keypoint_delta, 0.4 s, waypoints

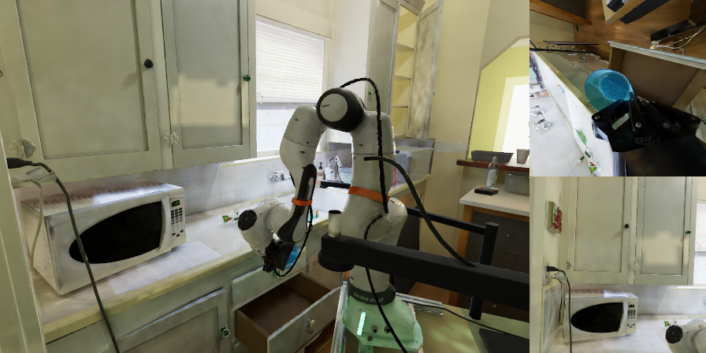R 54 576 987, 32 77 55, -44 64 -63, 3. Camera 549, 0 21 98, 100 0 0

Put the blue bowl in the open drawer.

R530660523463549435462532436
